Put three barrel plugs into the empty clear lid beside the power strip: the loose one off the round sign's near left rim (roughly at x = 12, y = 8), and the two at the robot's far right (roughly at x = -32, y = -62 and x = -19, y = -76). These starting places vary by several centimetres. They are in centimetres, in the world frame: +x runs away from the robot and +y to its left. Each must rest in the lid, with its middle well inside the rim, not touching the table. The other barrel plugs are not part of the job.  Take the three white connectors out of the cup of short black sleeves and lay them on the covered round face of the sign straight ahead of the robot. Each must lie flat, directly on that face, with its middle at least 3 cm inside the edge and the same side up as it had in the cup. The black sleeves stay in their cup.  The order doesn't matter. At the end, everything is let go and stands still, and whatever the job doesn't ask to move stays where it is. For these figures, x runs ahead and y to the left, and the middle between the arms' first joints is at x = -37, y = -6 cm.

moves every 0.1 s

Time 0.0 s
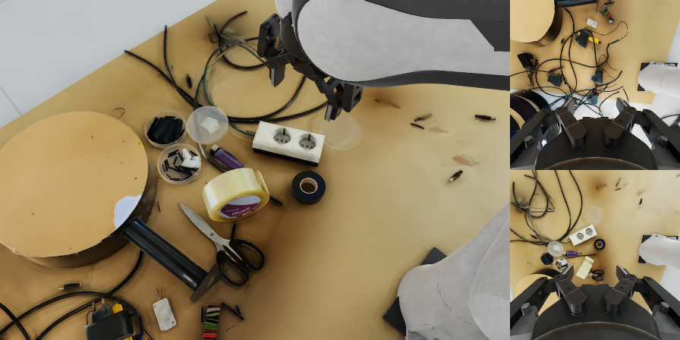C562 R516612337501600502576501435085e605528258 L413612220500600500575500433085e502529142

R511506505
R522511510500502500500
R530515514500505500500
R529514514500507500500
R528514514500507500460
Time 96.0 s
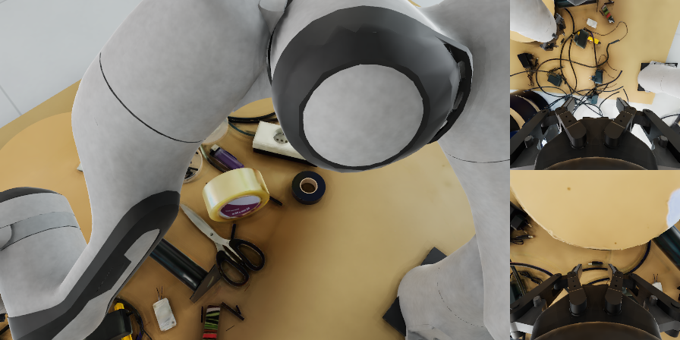C562 R414677288497598517598500518053e516557305 L413612220500600500575500433085e502529142

hold
hold
hold
hold
R500503501504500501500
R500506502509500502500
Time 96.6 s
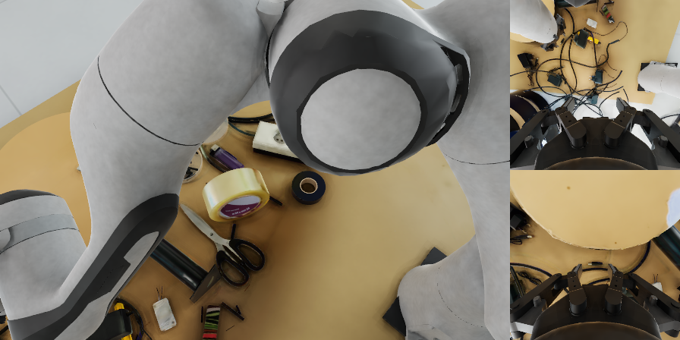C562 R414677288497598521598499518053e515557304 L413612220500600500575500433085e502529142

R500505501508500502500
R500504500508501502500
R499504505509501503500
R499505503508500503500
R500505499503500501500
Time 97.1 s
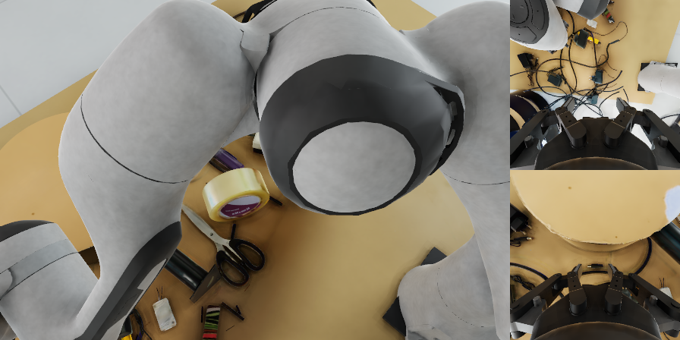C562 R414680288494594534598500518053e513558299 L413612220500600500575500433085e502529142

R499505504
R499505505
R499506501
R499504501
R498504502
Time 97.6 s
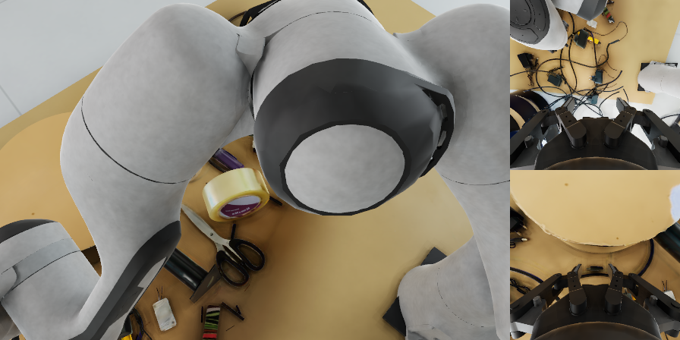C562 R414682289495594534599499517053e513559299 L413612220500600500575500433085e502529142

R498505502
R499504501
R499502501
R499502501
R499502501
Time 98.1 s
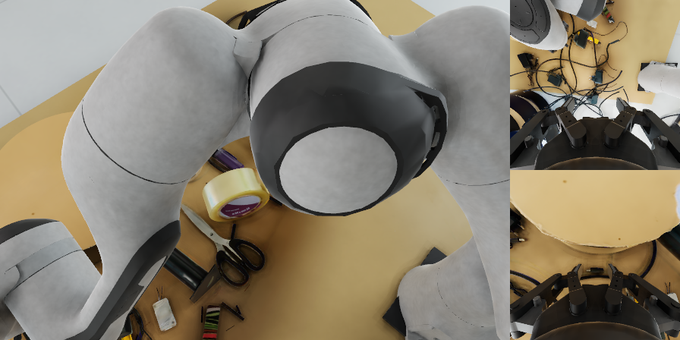C562 R414684290495594534599499517053e512560300 L413612220500600500575500433085e502529142

R499503501
R499503501
R499502501
R499502501
R500500500
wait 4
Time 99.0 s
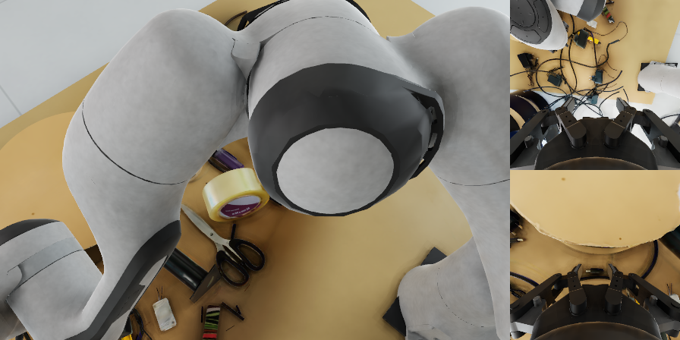C562 R414685290495594534599500517053e512560300 L413612220500600500575500433085e502529142

R500499500
R500498500
R500496500
R501497500500500499460
R501499500500500499460
R501500500499500499460
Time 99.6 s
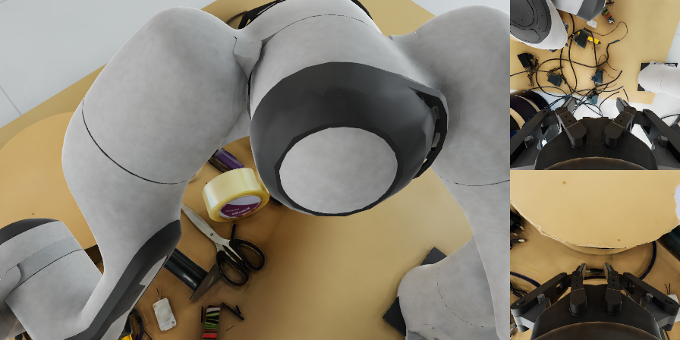C562 R414684290495594534598499517036e512560300 L413612220500600500575500433085e502529142

R500500500499500500460
R500500500500500500467
R500500499500500500467
R500500499500500500467
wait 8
R501486499
R501473498500501500490
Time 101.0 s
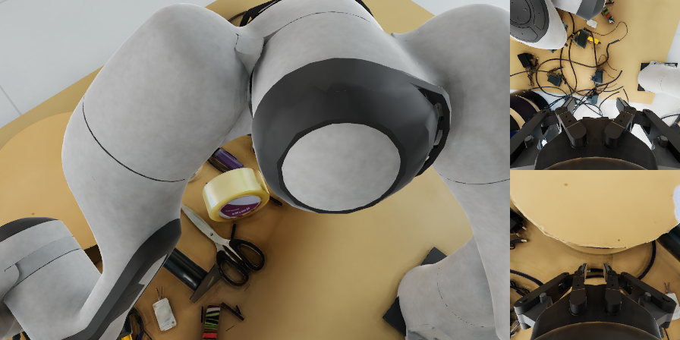C562 R414681290494594534599500517033e513559300 L413612220500600500575500433085e502529142

R502462497500504499490
R503463496500506499490
R503466496500506499490
R502465497500506500490
R506464500500506500490
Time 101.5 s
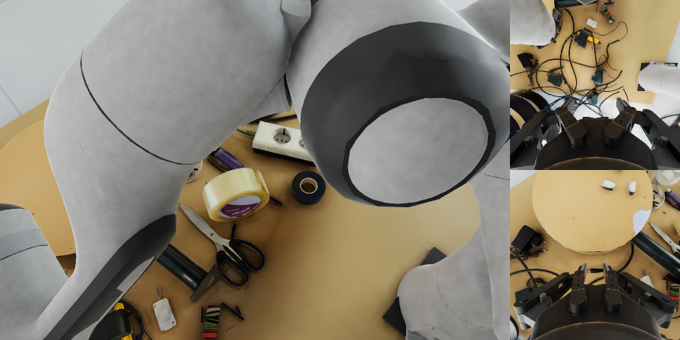C562 R414662288498594534600500506033e519550297 L413612220500600500575500433085e502529142

R508466501500506500490
R516471507500506499490
R521475510499506500490
R527482516499506500490
R529488518500505500490
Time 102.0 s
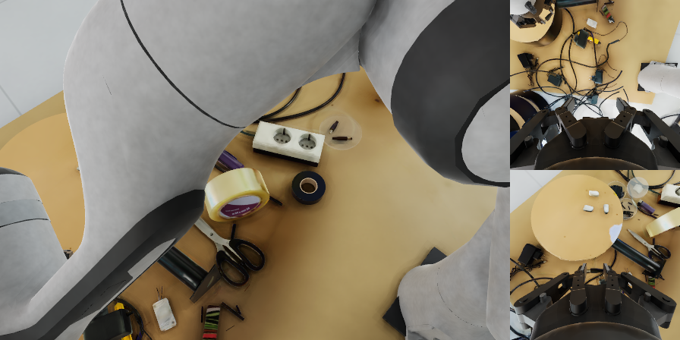C562 R424648293502594534600499495033e529540296 L413612220500600500575500433085e502529142

R530496519500506500490
R529499518499506501490
R530500519499506501490
R530499520500506500490
R530499519500506500490
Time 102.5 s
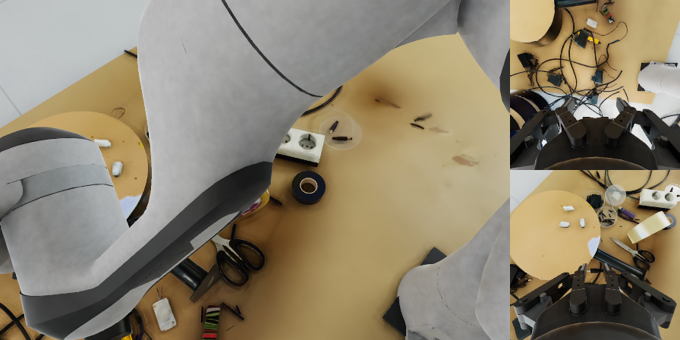C562 R440648303507594534599499484033e540532295 L413612220500600500575500433085e502529142

R529499519499506501490
R530500520499506501490
R530500520500505500490
R529499519500505500490
R529499519500506501490
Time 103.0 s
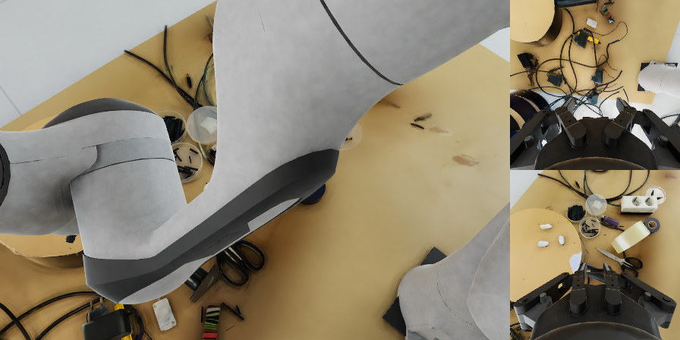C562 R455648313510594533596499473033e551527291 L413612220500600500575500433085e502529142

R529499521499506501490
R529500520499506501490
R529499520500506501490
R529499520500505501490
R529499519500505500490
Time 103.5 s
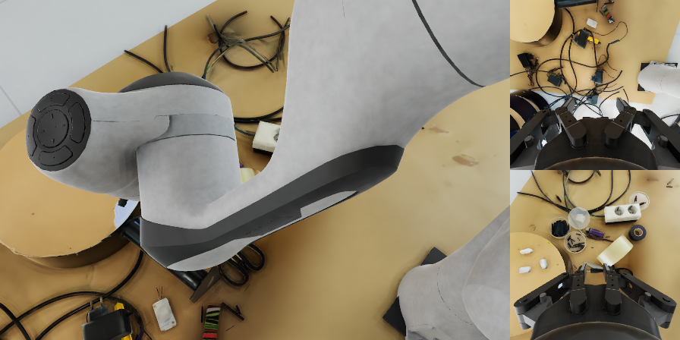C562 R471648323514594532593499462033e560523285 L413612220500600500575500433085e502529142

R529499520499506500490
R528499520499506501490
R528499520500506501490
R529499520500506501490
R528499519500505501490
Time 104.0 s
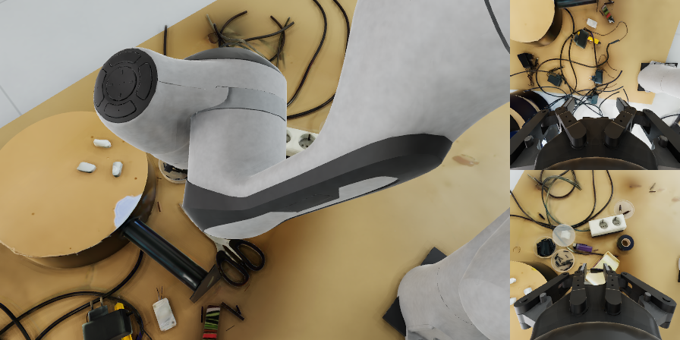C562 R487648333517594530588499452033e567522280 L413612220500600500575500433085e502529142

R528499520499505501490
R529499520500506501490
R528499520500506501490
R528499520500505501490e514499497
R528499520499506501490e513499498
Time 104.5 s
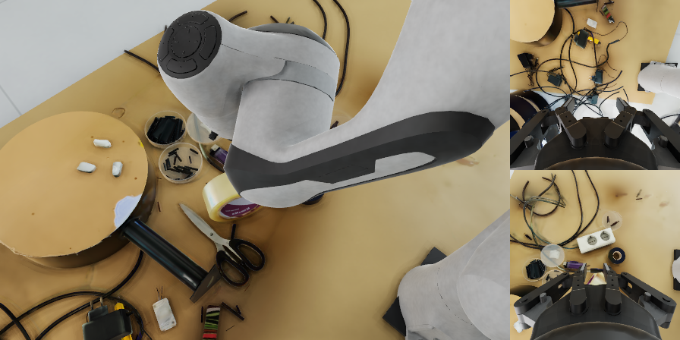C562 R502648344520594528581499442033e573521276 L413612220500600500575500433085e502529142

R528499521500506501490
R528499521500505501490
R529499520500505501490
R529499520500506501490
R528499521501506500490
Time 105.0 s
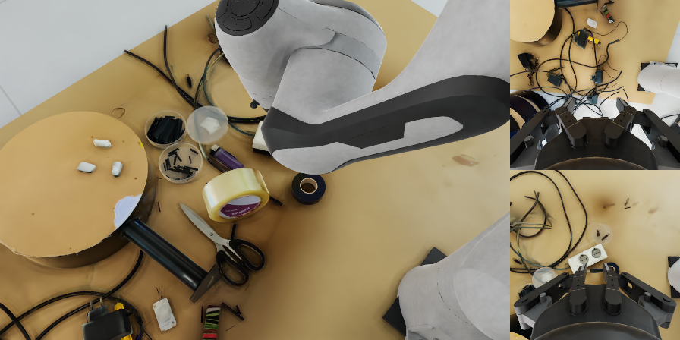C562 R518647354523594525574499433033e577521275 L413612220500600500575500433085e502529142

R527499520501505500490
R528500520500505501490
R528499521500505501490
R529499521500506501490
R527499521501506501490
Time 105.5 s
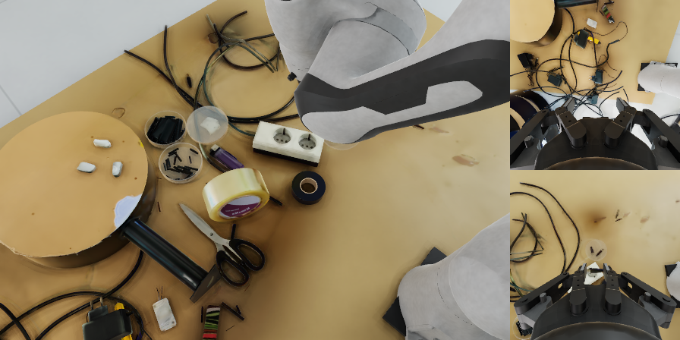C562 R533647364526594522566499425033e579521276 L413612220500600500575500433085e502529142

R528500520501505501490
R528504520500505501490
R527508520500506501490
R522517519500506500490
R519523517501505500490
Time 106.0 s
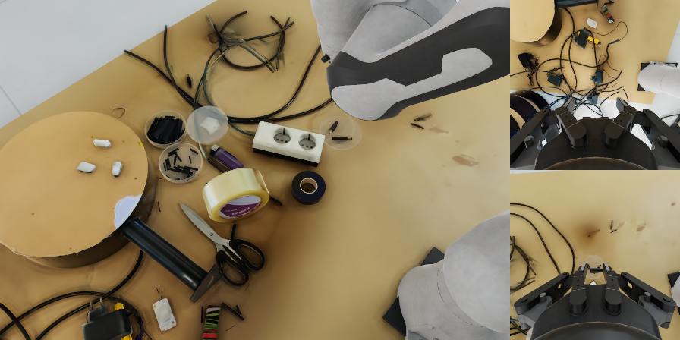C562 R548652373529594519558499418033e577521281 L413612220500600500575500433085e502529142

R512530511500505501490
R509531508501506501490
R503519505501504500490
R500516504501503500490
R499515502501503501490
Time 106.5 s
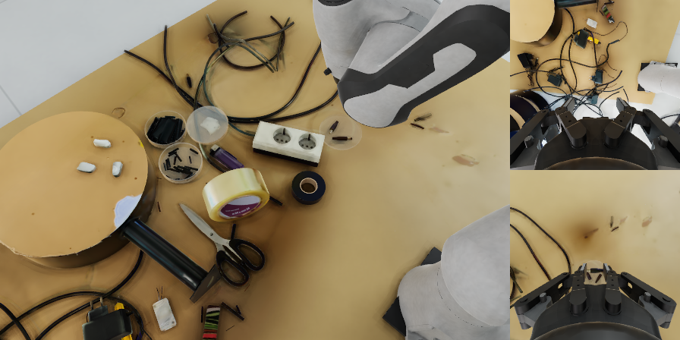C562 R551664375530594517551500414033e573522295 L413612220500600500575500433085e502529142

R500521501500503500490
R499515502
R499508503501502500490
R499508501
R500510500
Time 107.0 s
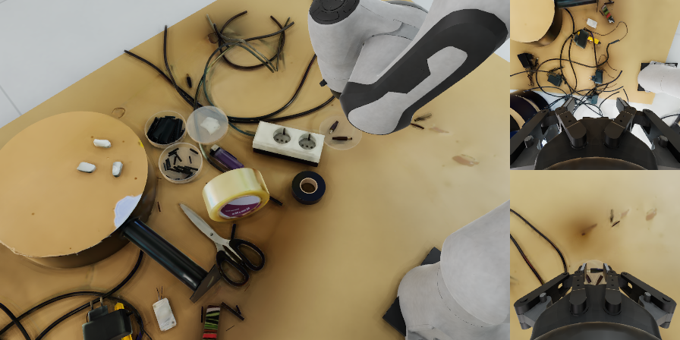C562 R551672375531594516548499412033e571524302 L413612220500600500575500433085e502529142

R500509501
R500506503500501501490
R500507501
R500507501500501501490
R500505502
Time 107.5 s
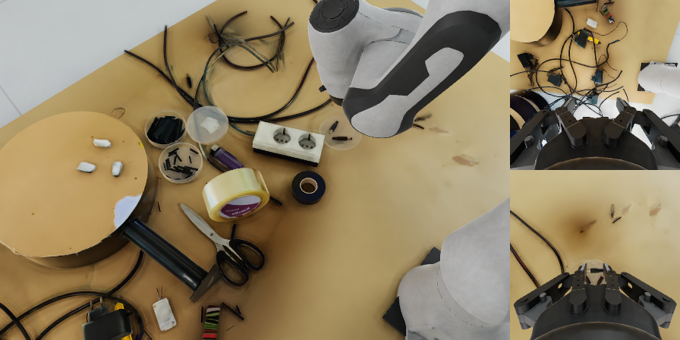C562 R551675375530594515547499412033e570525307 L413612220500600500575500433085e502529142

R500502502
hold
hold
hold
R500505501
R500510500
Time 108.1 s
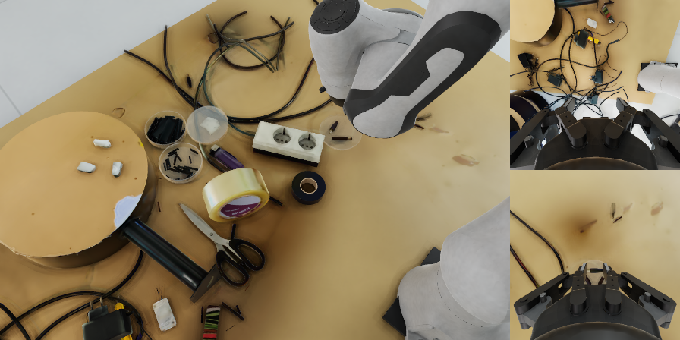C562 R551677375530594516547500412033e570526308 L413612220500600500575500433085e502529142

R499512500
R499509501
R499506502
R500507501
R499507501
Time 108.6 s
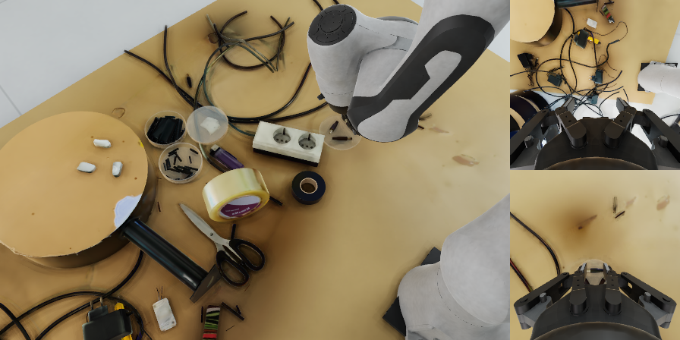C562 R551682375530594515547500412033e569528313 L413612220500600500575500433085e502529142

R499506501
R499503501501501500514
R500501501500501500510
R500500501500500500510
hold
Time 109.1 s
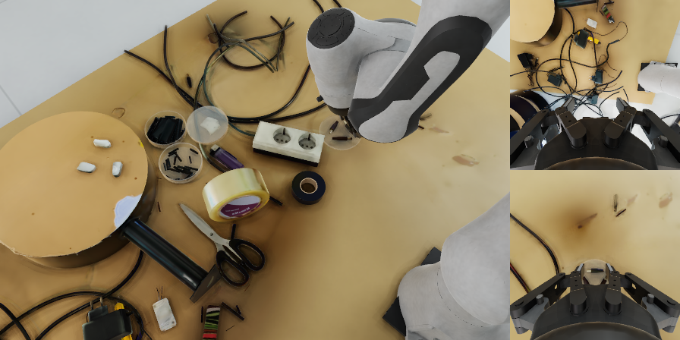C562 R551683375530594516546500411043e568528313 L413612220500600500575500433085e502529142

hold
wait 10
R496487497
R493475495
R491464493500500500500
R492465491499500501500
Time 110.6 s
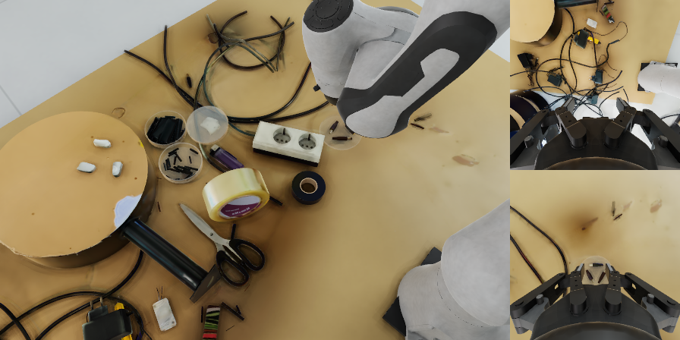C562 R548673375529594516546501411043e570525304 L413612220500600500575500433085e502529142

R492468492497500503540
R492467493497500504540
R492467492497500503538
R493469491498500503529
R496483494499500501520
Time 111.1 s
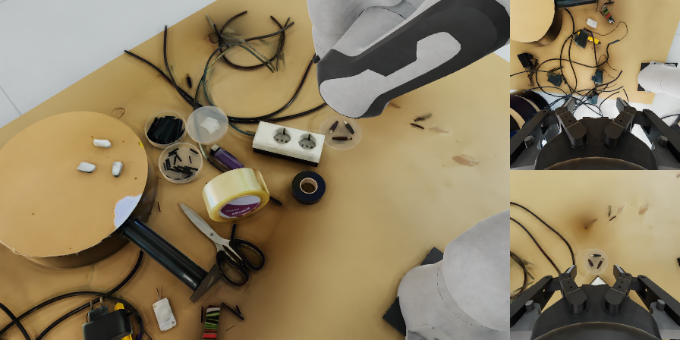C562 R543657372523596513546501411079e575521288 L413612220500600500575500433085e502529142

R500495497499500500511
R502503499
hold
hold
hold
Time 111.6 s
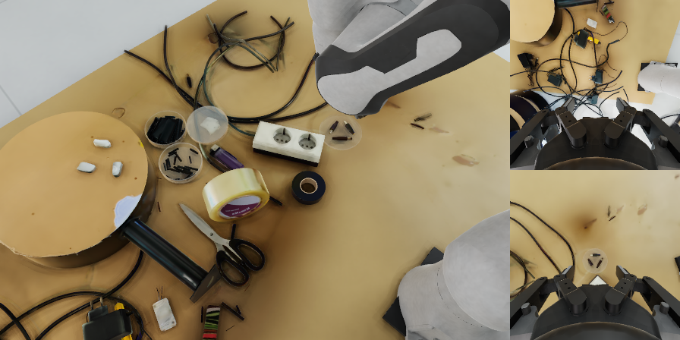C562 R543656372523597512546500411085e575521287 L413612220500600500575500433085e502529142

hold
hold
hold
hold
hold
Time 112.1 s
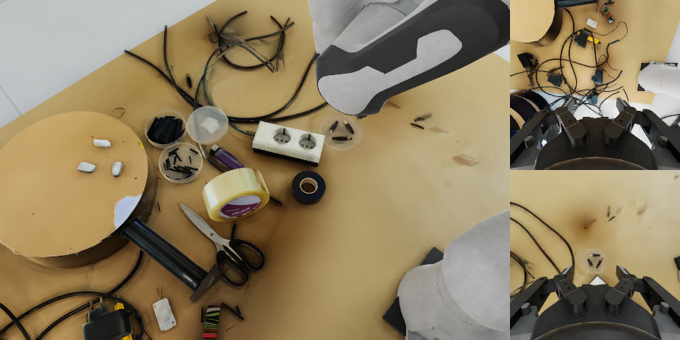C562 R544656372523597512546500411085e575521286 L413612220500600500575500433085e502529142

hold
hold
hold
hold
hold
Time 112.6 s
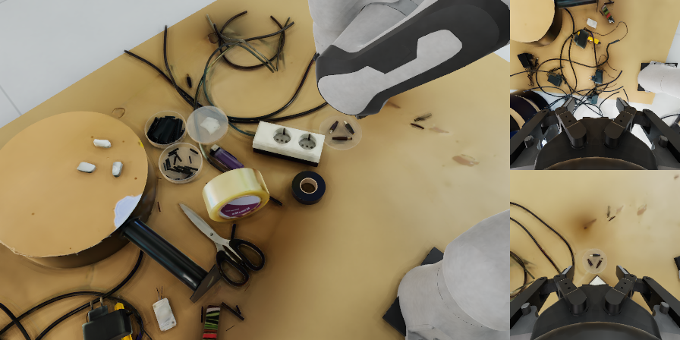C562 R544656372523597512546500411085e575521286 L413612220500600500575500433085e502529142

done
